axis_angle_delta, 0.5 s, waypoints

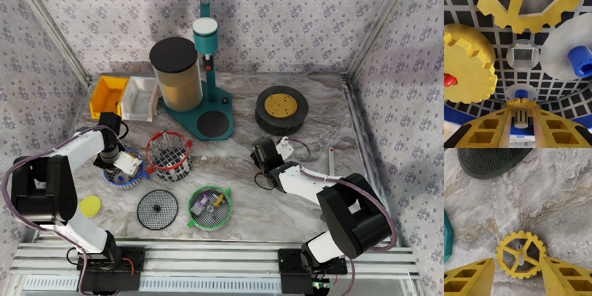R 340 -179 39, 66 1 -76, -53 -70 -48, 40. L 314 363 35, 11 30 -95, -95 31 -2, 17. Camera -84 -49 877, 48 2 -88, 1 -100 -2

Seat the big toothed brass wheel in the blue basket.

right position: 0.3 0.0 -0.8; rotation: 0.39 0.33 0.86 1.3; gripper: 4.1
left gripper: 1.6
